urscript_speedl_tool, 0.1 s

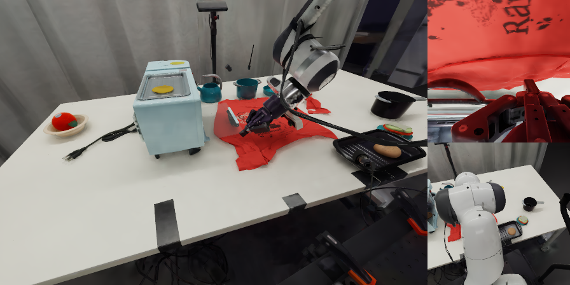R 96 369 515, -75 65 -15, 18 -2 -98, 0. Camera 404, -2 62 78, 100 3 0

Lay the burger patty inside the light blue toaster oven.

speedl(in_tool([-0.002, -0.001, 0.003, 0.00, 0.00, 0.00]), a=5)
rq_move(255)
